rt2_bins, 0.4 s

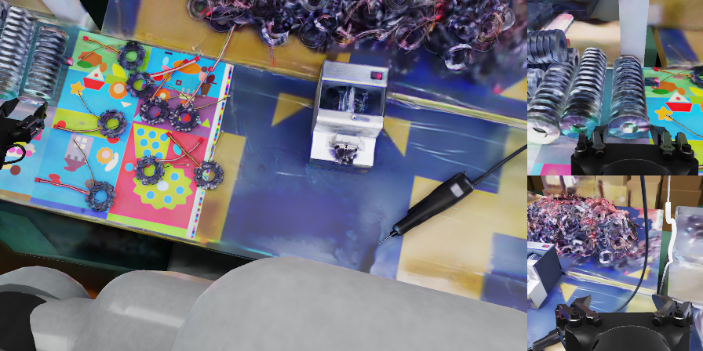R 297 -463 269, 78 28 -57, 34 -94 0, 89. L 343 565 48, 76 4 -64, 6 -100 0, 60. Camera 108 12 1133, 18 4 -98, 23 -97 0

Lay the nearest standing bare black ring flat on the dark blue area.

0 128 128 128 128 128 128 0 123 127 137 128 128 128 120
